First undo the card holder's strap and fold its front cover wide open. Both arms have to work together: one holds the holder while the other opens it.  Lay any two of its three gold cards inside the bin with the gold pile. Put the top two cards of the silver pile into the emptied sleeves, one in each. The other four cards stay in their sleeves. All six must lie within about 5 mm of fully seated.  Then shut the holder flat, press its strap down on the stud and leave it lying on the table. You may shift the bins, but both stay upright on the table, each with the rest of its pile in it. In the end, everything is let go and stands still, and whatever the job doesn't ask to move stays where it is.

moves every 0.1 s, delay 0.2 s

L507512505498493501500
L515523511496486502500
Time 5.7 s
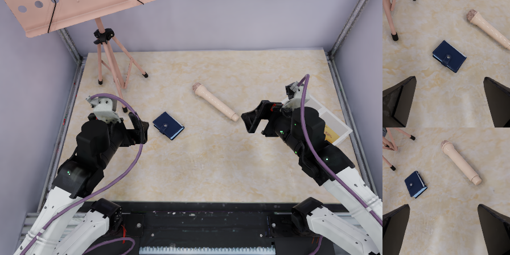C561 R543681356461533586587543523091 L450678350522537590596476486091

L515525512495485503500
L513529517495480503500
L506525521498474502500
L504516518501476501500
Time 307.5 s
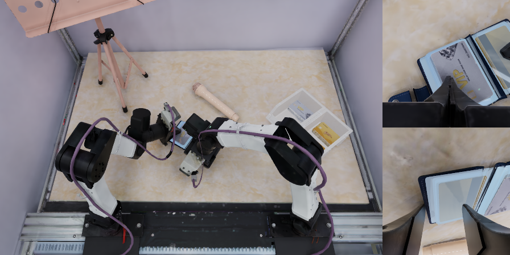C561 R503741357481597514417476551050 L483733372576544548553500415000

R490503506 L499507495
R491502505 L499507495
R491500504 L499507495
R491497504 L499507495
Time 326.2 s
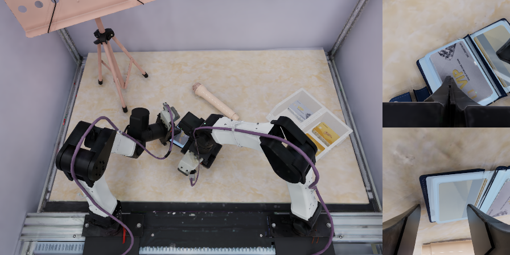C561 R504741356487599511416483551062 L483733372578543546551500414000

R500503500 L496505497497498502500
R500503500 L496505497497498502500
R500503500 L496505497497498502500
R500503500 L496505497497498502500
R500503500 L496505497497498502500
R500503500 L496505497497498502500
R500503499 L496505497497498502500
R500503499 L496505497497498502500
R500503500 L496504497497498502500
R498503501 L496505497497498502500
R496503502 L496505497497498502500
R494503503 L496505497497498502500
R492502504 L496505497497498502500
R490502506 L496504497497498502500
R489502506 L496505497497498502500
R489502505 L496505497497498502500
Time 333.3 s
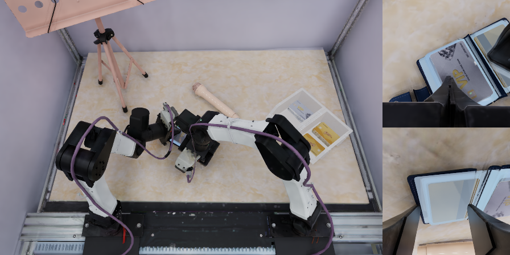C561 R501741359488599510416484552064 L483733373578543546551500414000

R496491503 L497505496497499501500
R497490503501499501500 L497505496497499501500
R497491502 L498505495497500501500
R497490502502499502500 L498505495497500501500
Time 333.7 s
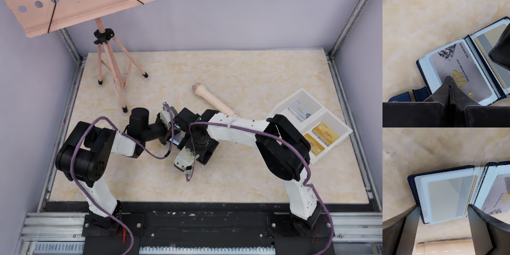C561 R500739359487599510416484552064 L483733373577543547552500414000

R497492502 L498505495497500501500
R497495502 L498505495497500501500
R498499502 L498504495497500501500
R498502502 L498504495497500501500
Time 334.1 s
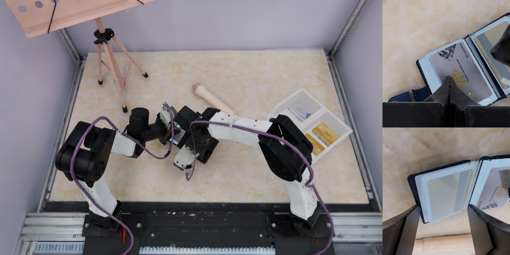C561 R500736359485598511416482552064 L483733373577543547552500415000

R499503501 L498504495497500501500
R499504501 L498504495497500501500
R499504501 L498505495497500501500
R499504501 L498504495497500501500
R499504501 L498504495497500501500
R499504501 L498504495497500501500
R499503501 L498505495497500501500
R499503501 L498505495497500501500
R499503501 L498504495497500501500
R498501502501499501500 L498504495497500501500
R497499502502499502500 L498505495497500501500
R497496503503499503500 L498504495497500501500
R496495503503499505500 L498504495497500501500
R495493503504499506500 L498504495497500501500
R494491504505500507500 L498505495497500501500
R494490504505500507500 L498505495497500501500
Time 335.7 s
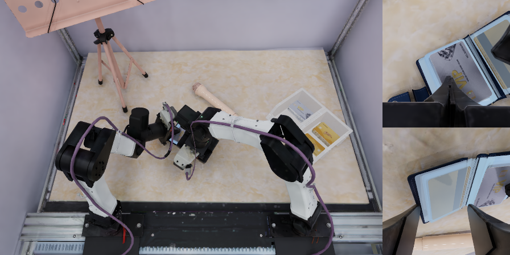C561 R500735360484598512416480551064 L483733373577543547552500415000

R494492504505500507500 L499504495
R495494503504500507500 L499505495497500501500
R496497502504500506500 L499505494497500501500
R497500501503500506500 L499505494497500501500
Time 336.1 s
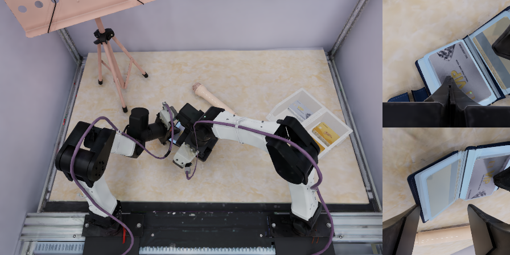C561 R498731361478596517418472550064 L482733373577543547552500415000

R498503500502500505500 L499505494497500501500
R501508498501500504500 L499505494497500501500
R505514495499500501500 L499505494497500501500
R515524488495501496500 L499504494497500501500
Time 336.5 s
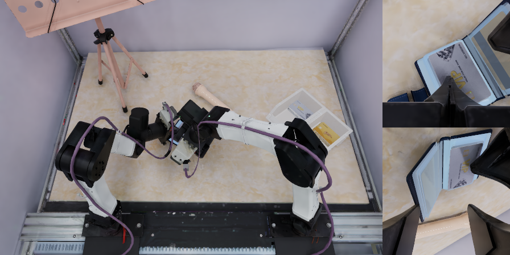C561 R491722365464590526422456545064 L482733373577543547552500415000

R528530481491503490500 L499505494497500501500
R532530479490503488500 L499505494497501501500
R534529479490504487500 L499505494
R534529479489504487500 L499504494
